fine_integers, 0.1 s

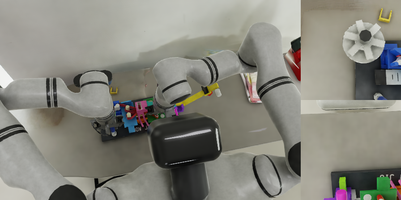R 294 -13 109, 28 1 -96, -1 100 0, 13. L 276 147 99, 18 1 -98, 1 -100 0, 22. Camera -61 85 870, 47 -9 -88, -20 -98 0
29443,-1311,10933,-192,28614,81,1337,27621,14693,9865,-31242,-228,-2764,2240

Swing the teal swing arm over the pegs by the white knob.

29443,-1312,10933,-306,28614,99,2837,27623,14699,9840,-31245,-224,-2769,2275
